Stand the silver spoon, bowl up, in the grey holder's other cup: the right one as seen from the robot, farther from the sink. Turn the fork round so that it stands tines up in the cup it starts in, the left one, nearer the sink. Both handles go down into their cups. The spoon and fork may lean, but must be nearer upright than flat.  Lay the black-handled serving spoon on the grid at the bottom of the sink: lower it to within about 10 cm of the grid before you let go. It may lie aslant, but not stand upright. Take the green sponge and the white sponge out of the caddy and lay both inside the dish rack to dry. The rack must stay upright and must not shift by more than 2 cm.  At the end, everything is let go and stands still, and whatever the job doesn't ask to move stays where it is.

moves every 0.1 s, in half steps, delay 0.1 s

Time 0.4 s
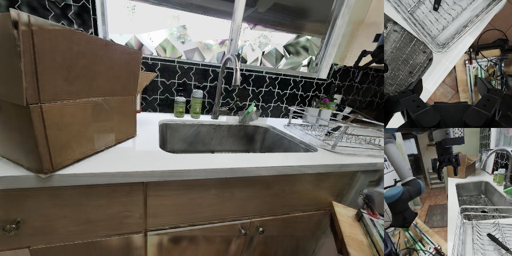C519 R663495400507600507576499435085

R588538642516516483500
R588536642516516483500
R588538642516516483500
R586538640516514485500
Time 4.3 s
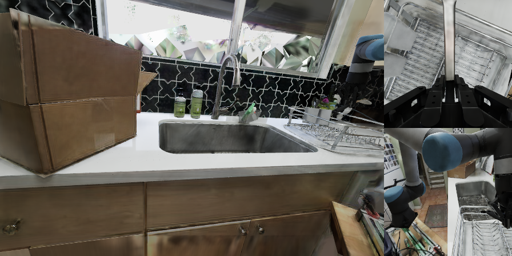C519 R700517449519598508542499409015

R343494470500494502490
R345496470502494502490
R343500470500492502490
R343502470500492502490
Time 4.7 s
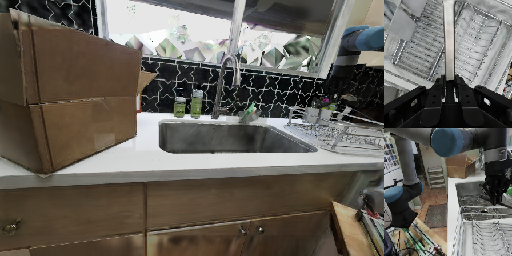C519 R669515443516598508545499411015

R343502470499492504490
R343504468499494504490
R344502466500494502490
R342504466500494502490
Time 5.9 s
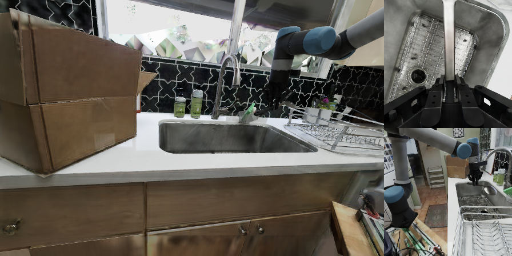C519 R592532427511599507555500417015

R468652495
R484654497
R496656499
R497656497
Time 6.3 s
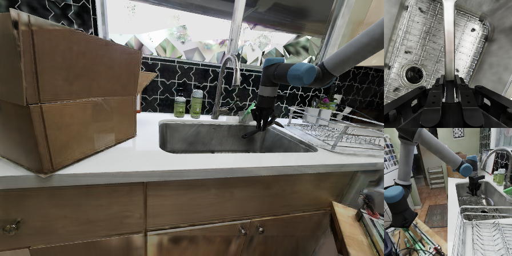C519 R586559426510599507556500417015

R498658498
R498658498
R498654500
R498648500
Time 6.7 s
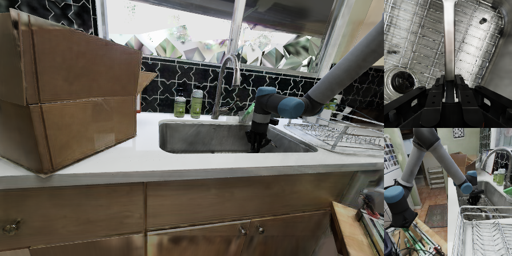C519 R586588426510599507556500417015

R498616500
R498586502
R497542503
R497518503
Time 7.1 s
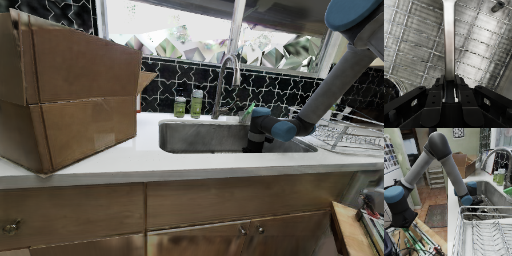C519 R586609426510599506556499417015

R497498503
R497498503
R497498503
R498498502
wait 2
R498498502500500500540
R498498502500500500540
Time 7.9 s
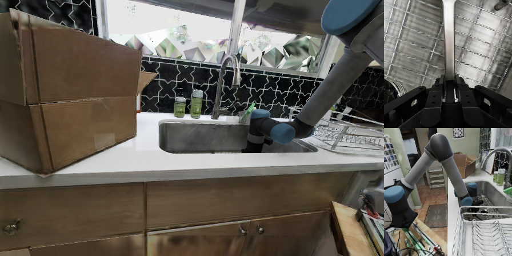C519 R586610426510599506556500417015

R500470500500498500540
R500442500500494500531
R500392500500492500520
R500362500500490502509
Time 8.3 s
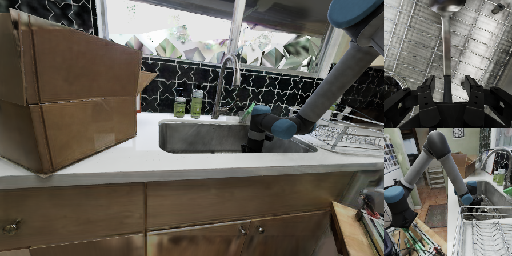C519 R586601426510599507558500419056

R500338498500488502500
R500336500500488502500
R502334500498488502500
R502334500498488502500
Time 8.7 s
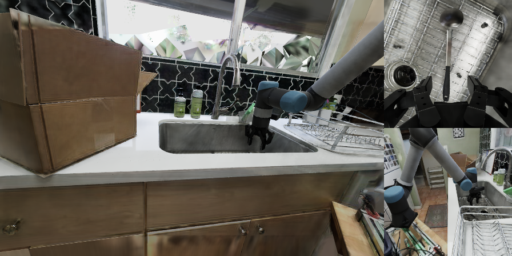C519 R586571426509599507564500423056

R502332500500488502500
R500334500500488502500
R505334503500486502500
R511334506498484502500
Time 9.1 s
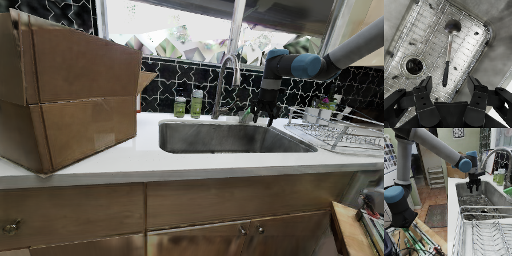C519 R586545426507600507569500428056

R532340523498470502500
R550348535498460502500
R584378557496442501500
R606402570496432501500
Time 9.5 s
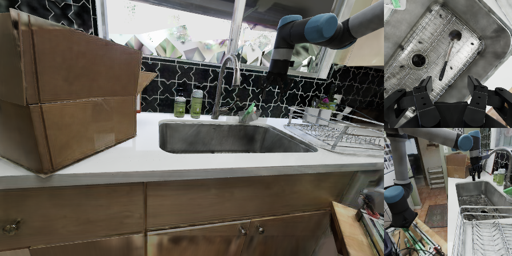C519 R592517431505600506583499444056

R627440585494420501500
R632462588493418503500
R636484591494418501500
R635492593494420501500
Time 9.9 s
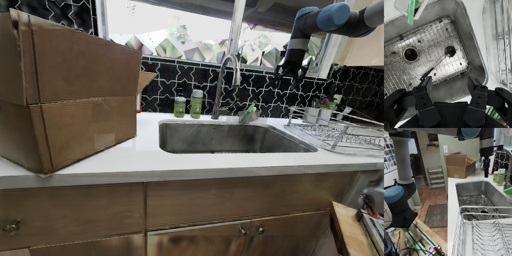C519 R617506448501600504600499497056

R635498593492420498500
R638500591492420498500
R638502591492422498500
R638504591493422496500
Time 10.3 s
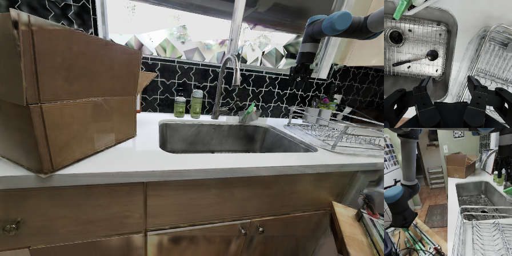C519 R642505465501600501589498546056

R638506591493424494500
R638508591493424492500
R640510592493424492500
R640512592493424492500
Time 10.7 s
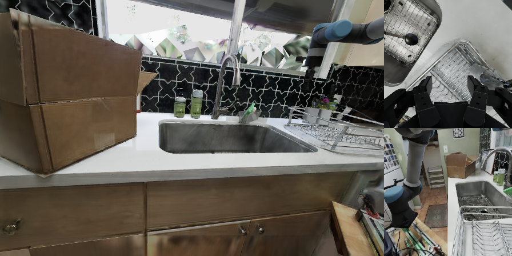C519 R667505482506600499556498583056

R637512587493426492500
R633512586493428492500
R606510568493444494500
R581510550495458497500
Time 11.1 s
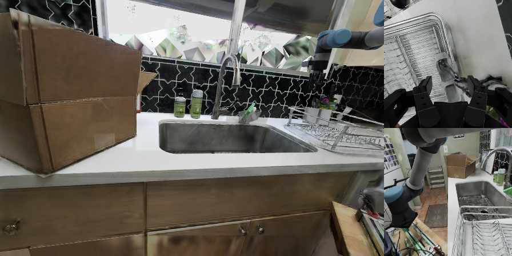C519 R690506498511599500513499599056

R542508523496480499500
R519506508498492500500
R504506499
R502506498
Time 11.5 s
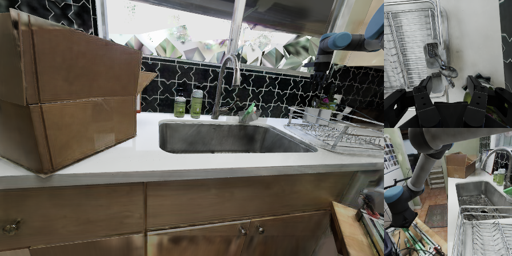C519 R695507501512599500505500600056

R502504498
R502504498
R502504498
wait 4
R504522501488500499500
R505542503475500501500
R507560504475500501500
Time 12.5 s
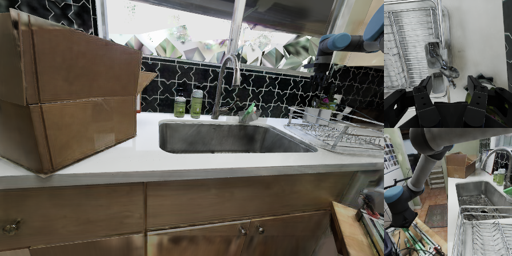C519 R696510501512599492505507600056

R506564501485500501500
R503556497
R503546497
R503524497
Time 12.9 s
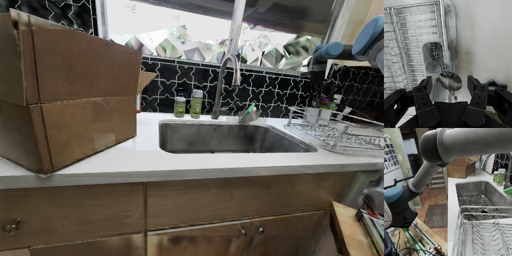C519 R697522501511598485505514599056

hold
R500490500
R500490502
R500490502
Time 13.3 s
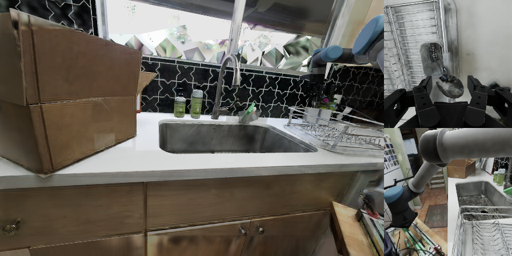C519 R697523501511598485505514599056

R500492502
R500494500
R500496500
hold
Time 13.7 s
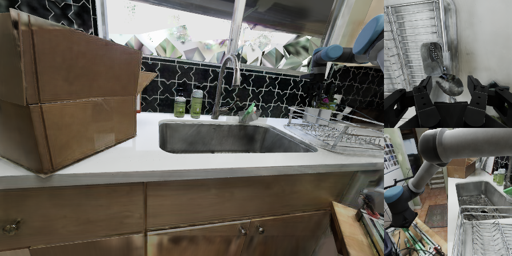C519 R697522501511598486505514599056

hold
hold
R500498500500500500460
R500498500500500500460
R500498500500500500460
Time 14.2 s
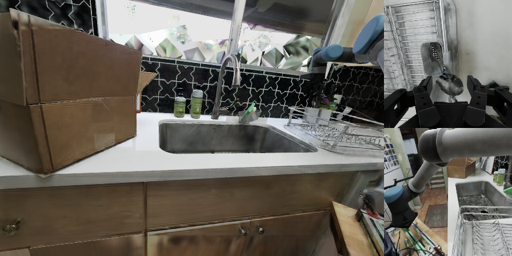C519 R697522501511598486505514599041

R500500500500500500460
R498474498505502497462
R495448493512502492462
R494416489519504488463
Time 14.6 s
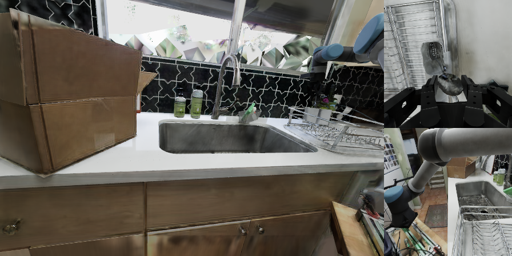C519 R697518500513598489506511599038

R493404486521502486490
R493394484523504487490
R491396484523504487490
R504398482524504485490
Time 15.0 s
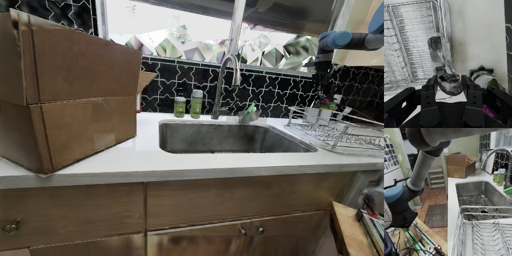C519 R696502498521598501508498600038

R516400483524504483490
R569438482519502488490
R614476484514502493490
R619506487507500495490
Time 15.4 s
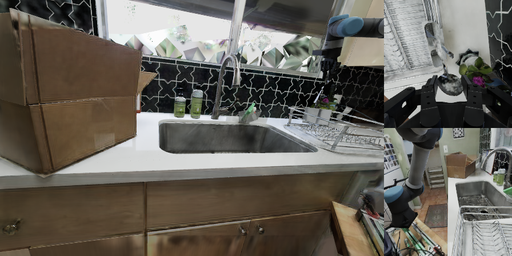C519 R703487495529595514509483598038

R588506491505502497490
R542504495
R519502498
R502504500
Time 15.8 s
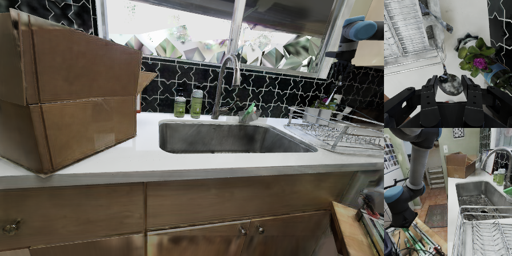C519 R718487493531594516510480597038

R500504500
R500504500
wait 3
R500532498
R498562498
R500586500493498505490
R499588506488498510490
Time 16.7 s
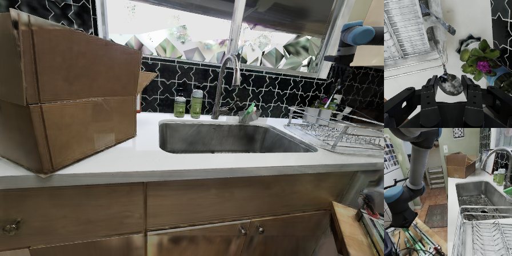C519 R718494493531594516510480598038

R500592508483496513490
R500590510483498513490
R500582508483498511490
R500576508486498509490
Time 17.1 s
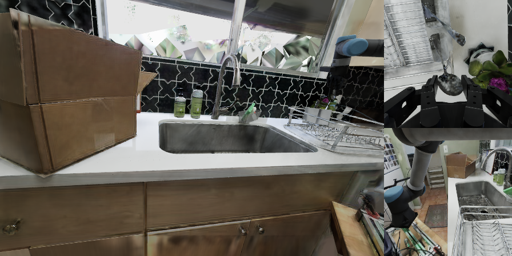C519 R718511495523597506509492599038

R501548504492498507490
R502522502
R500504500
hold
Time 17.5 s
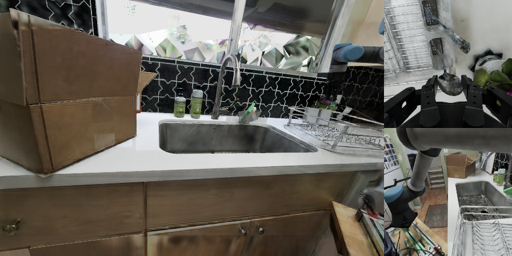C519 R718517495520598503508495600038

hold
R500502500498500500514
R500502500498500500513
R500472502500500500513
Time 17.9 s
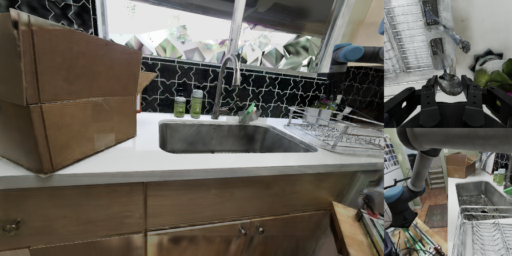C519 R718517495520598502508496600042

R498444502500500500508
R490420500508518512500
R482416496515538524500
R475444494524562538500
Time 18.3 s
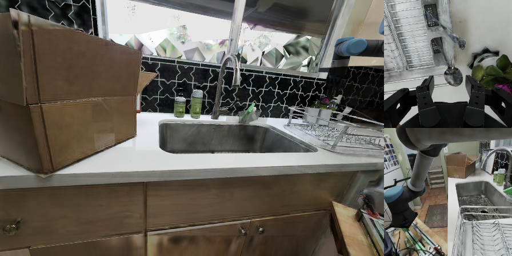C519 R716507495514599504519493598050

R471474494528570543500
R468496495531576548500
R468494495531574548500
R468494495531576548500
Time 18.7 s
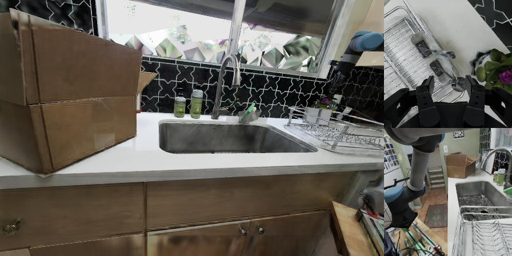C519 R711505494490597521563490577050

R469494493529576545500
R471496494529576547500
R475498493529574547500
R485506493531576548500
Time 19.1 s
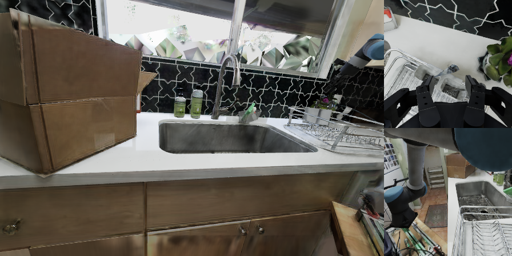C519 R705506493478586546593503537050

R494512490531576548500
R505520489529574545500
R511524488527572545500
R513520488521556535500
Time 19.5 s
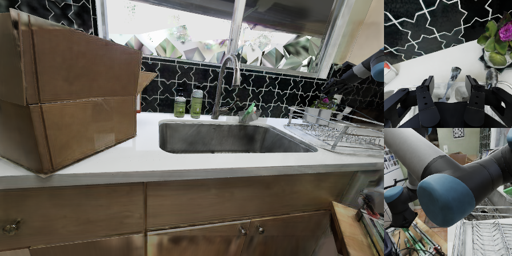C519 R705509492482571568597525499050

R510516492516542528500
R505508495509520514500
R502506498503510507500
hold
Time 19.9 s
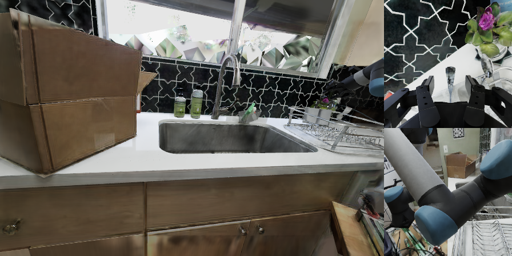C519 R706511491489562578589541480050

hold
hold
hold
R497514514500500500490
R496528530500500500490
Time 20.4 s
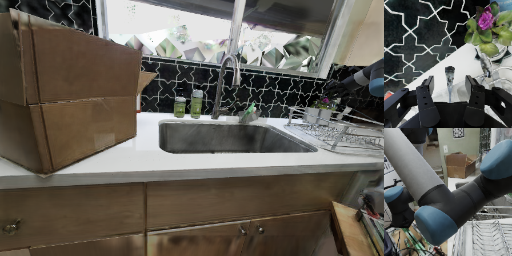C519 R707512491490562578589541479049

R494540548500500500491
R492542554
R494536548
R494530538
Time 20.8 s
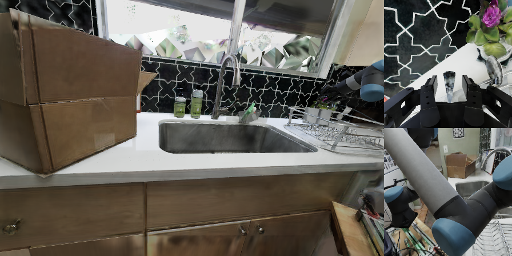C519 R705520500489562578589541479040

R496514520
R498506510
hold
hold
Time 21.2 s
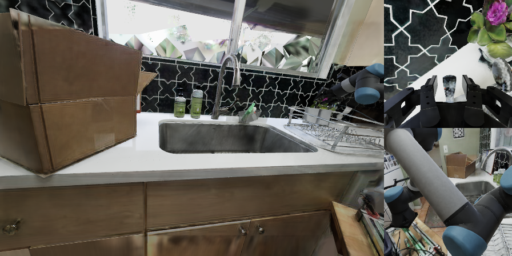C519 R705522502489562578589541479040

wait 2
R500498500500500500460
R500498500500500500460
R500500500500500500461
R500498500500500500475
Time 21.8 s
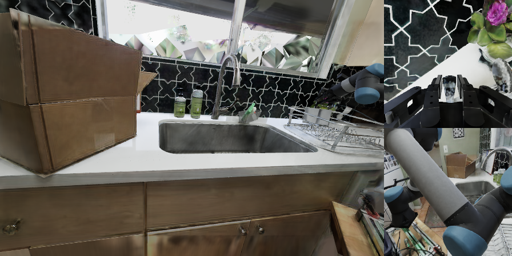C519 R705522502489562578589541479021

R504476509500502500480
R508452518498502502480
R514420532498504502480
R516404538498504502490
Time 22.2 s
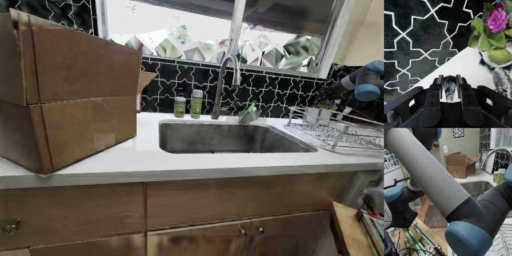C519 R707515505490563577588542477021

R520392539495508503490
R523392536490510506490
R525446487472530516490
R527502440456548523490
